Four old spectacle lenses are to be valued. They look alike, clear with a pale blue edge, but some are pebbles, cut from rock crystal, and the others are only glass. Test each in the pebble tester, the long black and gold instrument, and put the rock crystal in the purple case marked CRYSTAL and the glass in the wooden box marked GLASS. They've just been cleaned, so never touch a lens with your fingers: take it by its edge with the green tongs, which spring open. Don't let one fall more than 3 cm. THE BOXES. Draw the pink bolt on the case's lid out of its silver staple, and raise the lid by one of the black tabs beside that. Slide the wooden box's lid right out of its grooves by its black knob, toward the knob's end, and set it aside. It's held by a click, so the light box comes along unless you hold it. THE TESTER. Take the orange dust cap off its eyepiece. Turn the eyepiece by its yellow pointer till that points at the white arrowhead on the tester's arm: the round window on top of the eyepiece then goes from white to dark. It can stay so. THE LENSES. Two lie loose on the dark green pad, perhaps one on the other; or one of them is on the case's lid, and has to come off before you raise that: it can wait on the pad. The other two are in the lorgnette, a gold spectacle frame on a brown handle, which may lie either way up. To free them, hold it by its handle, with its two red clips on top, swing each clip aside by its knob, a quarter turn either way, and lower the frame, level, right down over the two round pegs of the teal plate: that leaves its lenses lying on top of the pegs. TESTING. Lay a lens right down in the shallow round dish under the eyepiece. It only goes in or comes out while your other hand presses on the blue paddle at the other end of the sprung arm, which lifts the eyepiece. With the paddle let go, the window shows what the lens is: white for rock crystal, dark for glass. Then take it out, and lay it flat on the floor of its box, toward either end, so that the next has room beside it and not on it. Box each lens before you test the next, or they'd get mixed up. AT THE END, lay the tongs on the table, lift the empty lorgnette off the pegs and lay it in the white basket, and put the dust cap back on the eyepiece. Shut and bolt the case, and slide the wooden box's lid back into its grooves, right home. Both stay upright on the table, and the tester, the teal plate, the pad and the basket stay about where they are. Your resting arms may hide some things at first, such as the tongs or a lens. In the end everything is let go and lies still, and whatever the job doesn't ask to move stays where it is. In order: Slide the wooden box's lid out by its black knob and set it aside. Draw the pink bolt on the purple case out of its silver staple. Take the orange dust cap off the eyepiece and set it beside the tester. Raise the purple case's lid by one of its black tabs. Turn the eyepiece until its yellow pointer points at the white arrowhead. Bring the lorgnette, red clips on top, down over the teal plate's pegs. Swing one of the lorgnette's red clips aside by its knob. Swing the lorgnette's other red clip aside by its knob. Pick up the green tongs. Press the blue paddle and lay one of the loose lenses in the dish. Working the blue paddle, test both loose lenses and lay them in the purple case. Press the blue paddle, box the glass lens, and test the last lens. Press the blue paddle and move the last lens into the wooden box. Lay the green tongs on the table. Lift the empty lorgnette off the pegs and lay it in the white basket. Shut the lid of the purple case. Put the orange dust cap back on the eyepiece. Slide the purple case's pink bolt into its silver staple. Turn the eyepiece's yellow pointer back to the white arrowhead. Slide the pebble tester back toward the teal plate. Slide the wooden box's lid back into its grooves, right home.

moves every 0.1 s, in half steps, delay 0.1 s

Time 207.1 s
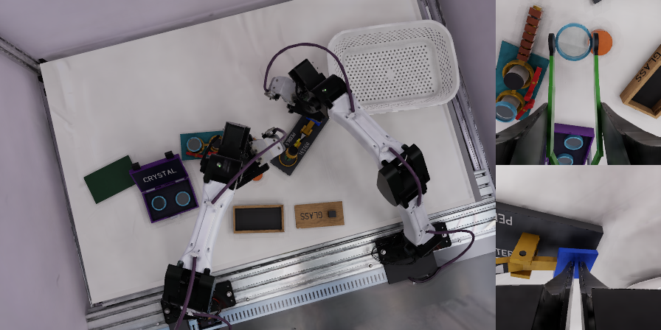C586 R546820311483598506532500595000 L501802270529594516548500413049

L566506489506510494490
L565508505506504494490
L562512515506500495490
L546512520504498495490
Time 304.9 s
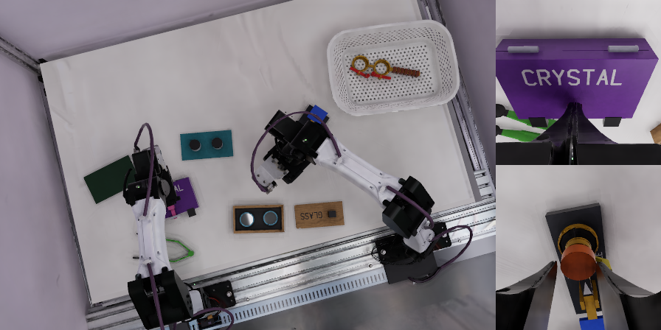C586 R527812278475594478428497570035 L449819249497600507594501534000

R497512497
R497512497
R499512498
R499512498
R499510498
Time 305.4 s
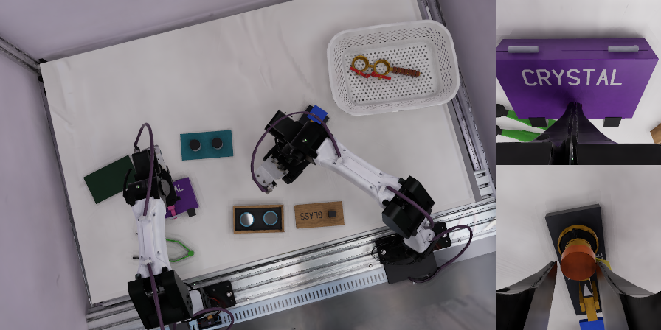C586 R527813278475594478428497570035 L449819249497600507594501534000

R499506498
R499502498
hold
hold
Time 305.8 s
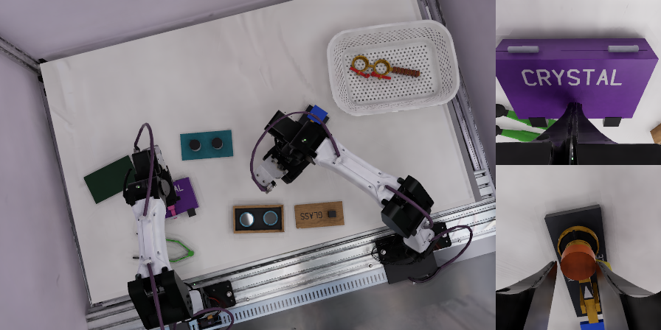C586 R527814278475594478429498570035 L449819249497600507594501534000

R499502498499500498514
R499502498499500498512
R499502498499498498510
R492490500
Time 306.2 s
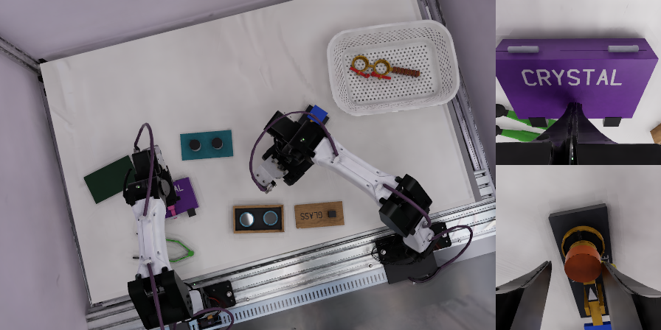C586 R529816278478595477430501571046 L449819249497600507594501534000

R489484503502498507500
R489486503502498507500
R489474503503498509500
R487460502507498512500
